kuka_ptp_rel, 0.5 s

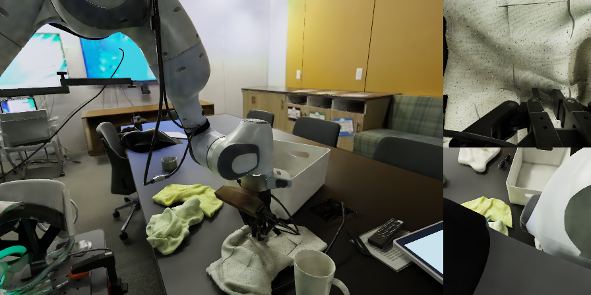R joints 7 41 1 -113 0 157 -12, 599 82 40, 1 1 -100, -32 95 0, 18. Camera 269 -441 505, 38 88 -29, 91 -41 -5

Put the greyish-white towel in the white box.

PTP_REL {A1 -0.05, A2 -13.65, A3 0.10, A4 -2.13, A5 0.09, A6 -11.57, A7 0.04}
GRIP(0.1)
